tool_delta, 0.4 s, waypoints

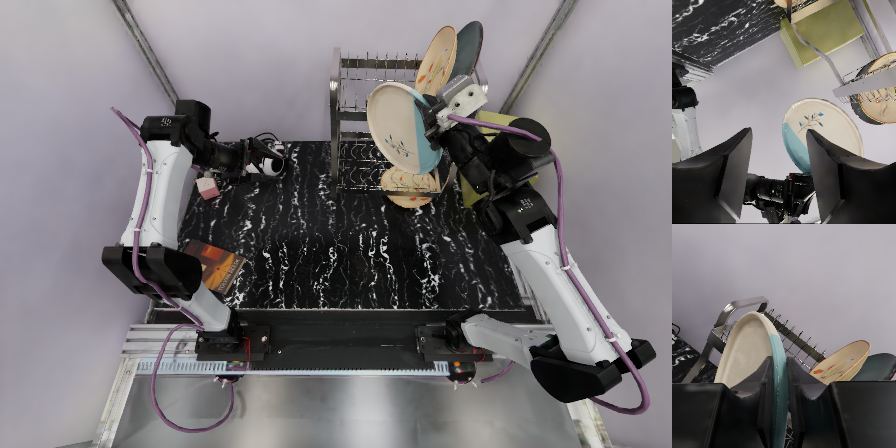R 153 329 449, -52 -24 82, 79 -51 34, 12. L -154 509 454, 69 67 26, 8 -44 90, 47. Camera 853, -1 86 51, 100 1 0

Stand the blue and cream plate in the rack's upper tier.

R493505511499493498488 L499497501501499500499
